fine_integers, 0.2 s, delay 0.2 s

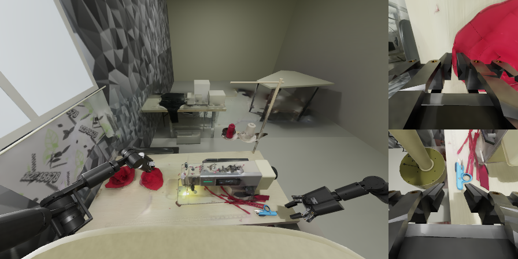R 393 -500 96, 3 57 -82, 100 -5 0, 39. L 699 305 50, 41 -9 -91, -91 2 -41, 9. Base. Camera 112 -1 844, 80 0 -61, 0 -100 0
39319,-50028,9555,-19277,-18278,-6005,3854,69868,30477,4971,-19822,20528,-5172,881,0,0,0

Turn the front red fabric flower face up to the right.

39601,-49967,9313,-19320,-18268,-5997,3820,69857,30479,4957,-19825,20527,-5169,2216,-1,0,0
